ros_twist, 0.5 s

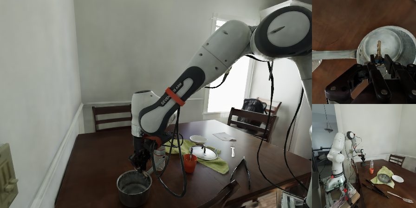R 582 139 136, 2 -3 -100, -1 100 -3, 21. Camera 167 573 556, 61 -77 -21, -78 -63 3

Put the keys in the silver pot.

twist: {linear: {x: 0.023, y: 0.022, z: 0.000}, angular: {x: 0.01, y: -0.02, z: -0.12}}
gripper: {position: 0.000}
